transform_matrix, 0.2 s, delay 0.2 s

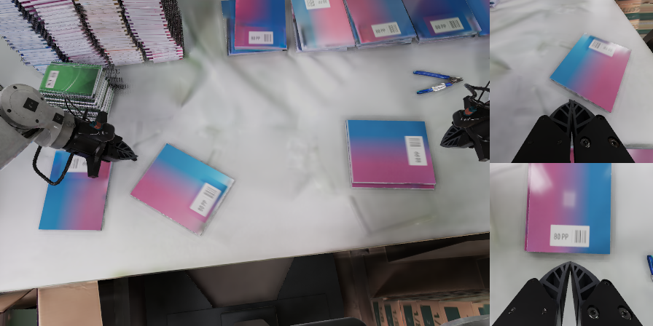R 397 -506 51, 3 28 -96, 99 -12 0, 0. L 451 232 48, -6 -57 -82, -99 10 0, 0. Camera 109 8 815, 36 -4 -93, -12 -99 0
right matrix: 0.111 0.993 0.031 0.397 0.953 -0.116 0.279 -0.506 0.281 -0.002 -0.960 0.051; gripper: 0.000
left matrix: -0.086 -0.995 -0.059 0.451 -0.814 0.104 -0.572 0.232 0.575 -0.002 -0.818 0.048; gripper: 0.000

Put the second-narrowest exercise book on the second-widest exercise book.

right matrix: 0.065 0.995 0.073 0.433 0.928 -0.087 0.362 -0.420 0.367 0.045 -0.929 0.057
left matrix: -0.087 -0.994 -0.060 0.451 -0.814 0.106 -0.571 0.232 0.574 -0.001 -0.819 0.048
